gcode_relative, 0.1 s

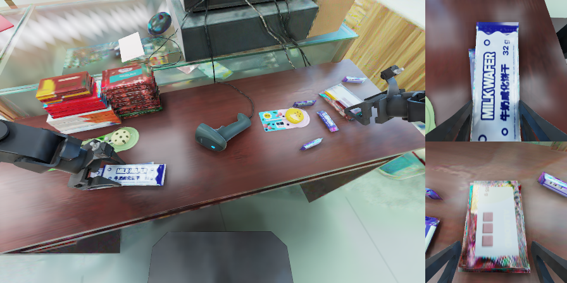R 610 -426 30, 63 31 -71, 45 -89 0, 85. L 394 271 24, 1 -57 -82, -100 -2 1, 54. Base. Camera 218 28 483, 51 0 -86, 0 -100 0

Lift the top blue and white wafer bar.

T1 G91 G1 X0.0 Y0.0 Z0.0 A0.0 B0.0 C0.0 S85.4
T2 G91 G1 X1.2 Y-2.2 Z3.5 A-0.2 B0.2 C0.1 S48.0
